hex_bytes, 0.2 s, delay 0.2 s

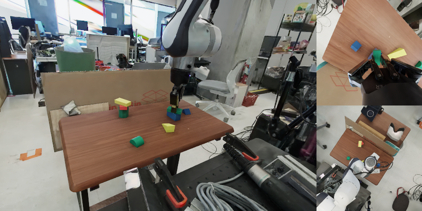R 94 272 615, -1 100 0, -33 0 -94, 27. Camera 319, 4 40 92, 100 -9 0

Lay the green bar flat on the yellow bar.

5E08F471B800800800FFF
